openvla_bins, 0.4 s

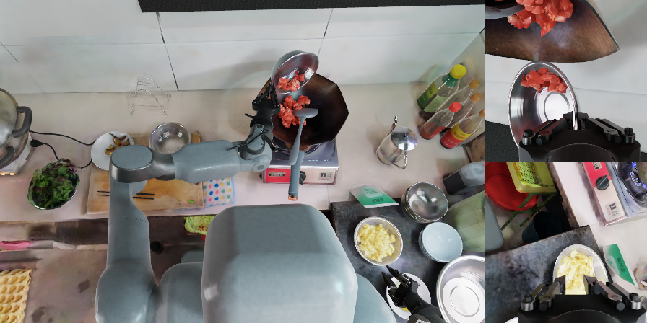R 453 345 1055, -16 -35 92, 33 -90 -28, 27. L 101 -260 1129, 24 -82 52, -97 -16 20, 7. Camera 1255, 1 -40 -92

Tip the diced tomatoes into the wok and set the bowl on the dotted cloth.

128 128 128 128 128 128 80 133 132 125 155 109 153 0
